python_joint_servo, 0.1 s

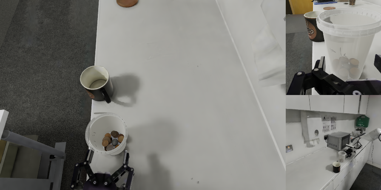R joints -20 37 3 -98 72 96 47, 658 55 64, 15 95 -26, 99 -15 -1, 88. Camera 745 -30 546, 3 45 -89, 100 -7 0
arm.servo_j([-0.349, 0.645, 0.061, -1.703, 1.254, 1.671, 0.813])
arm.gripper.move(0.088)

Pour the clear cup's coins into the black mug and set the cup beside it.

arm.servo_j([-0.317, 0.629, 0.068, -1.747, 1.274, 1.745, 0.792])
